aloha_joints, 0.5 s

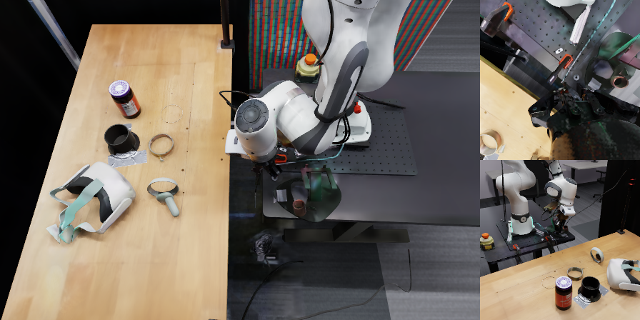R joints 16 -8 32 -169 7 150 0, 187 190 61, -15 -16 -98, -64 76 -2, 30. Camera 237 600 904, 3 -45 -89, -100 -6 -1
[0.281, -0.133, 0.553, -2.954, 0.124, 2.623, -0.002, 0.34]

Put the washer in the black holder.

[0.319, -0.073, 0.583, -2.974, 0.169, 2.705, 0.029, 0.34]
